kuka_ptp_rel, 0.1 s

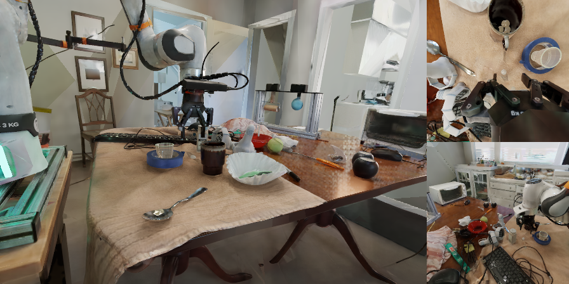R joints 2 10 1 -141 -17 149 -71, 475 11 81, -1 -13 -99, -100 3 0, 68. Camera 197 -658 236, 46 86 -23, 89 -46 6

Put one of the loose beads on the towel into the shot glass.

PTP_REL {A1 -0.02, A2 0.02, A3 0.05, A4 0.06, A5 -0.12, A6 -0.16, A7 -0.10}
GRIP(67.9)
